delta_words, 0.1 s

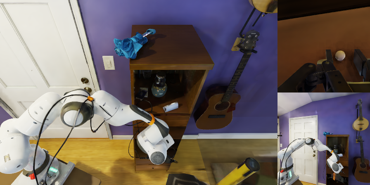R 148 990 528, 16 69 71, -97 -1 23, 36. Camera 401, 0 72 69, 100 0 0

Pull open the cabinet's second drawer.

R right 5 down 6 away 6 tipnear 1 cw 1 open 1
